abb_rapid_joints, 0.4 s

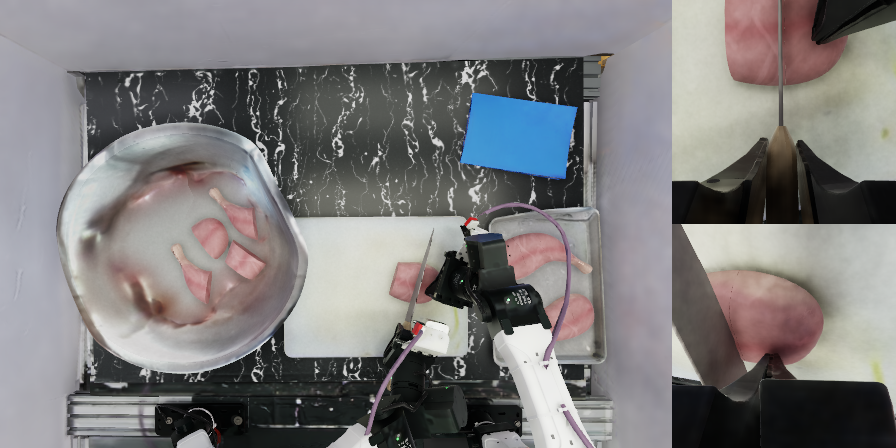R joints 9 104 72 -52 -16 28, 306 -194 56, 4 28 -96, -30 -91 -28, 0. L joints -72 122 97 -37 -36 -45, 224 -136 75, 67 -19 -72, -28 -96 -1, 20. Camera 455 0 852, -2 1 -100, 0 -100 -1
T_ROB_R: MoveAbsJ [9.1,104.1,71.6,-52.3,-16.2,28.4], vmax, fine, tool0;
T_ROB_R: g_MoveTo 0.0;
T_ROB_L: MoveAbsJ [-72.1,122.4,96.8,-37.0,-35.8,-45.0], vmax, fine, tool0;
T_ROB_L: g_MoveTo 20.0;

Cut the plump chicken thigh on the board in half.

T_ROB_R: MoveAbsJ [8.8,104.4,69.9,-48.7,-15.9,28.1], vmax, fine, tool0;
T_ROB_R: g_MoveTo 0.6;
T_ROB_L: MoveAbsJ [-72.3,122.4,97.4,-37.8,-36.9,-45.5], vmax, fine, tool0;
T_ROB_L: g_MoveTo 0.0;
